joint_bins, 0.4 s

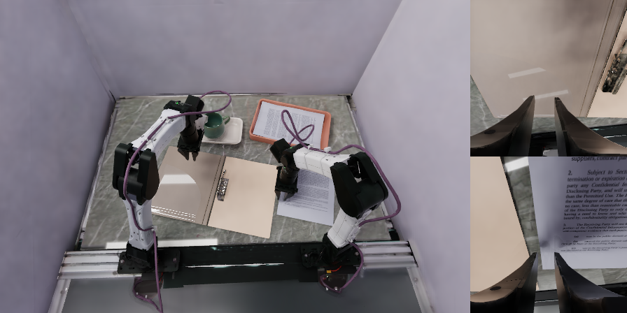R joints 26 100 57 -46 0 41, 222 -168 25, 0 1 -100, -25 -97 -1, 20. L joints -21 115 99 -67 -1 -7, 356 172 116, 13 -3 -99, -23 -97 0, 24. Camera -180 31 957, 53 -2 -85, -3 -100 1

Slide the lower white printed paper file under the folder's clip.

128 131 126 133 128 128 60 128 128 128 128 128 128 70
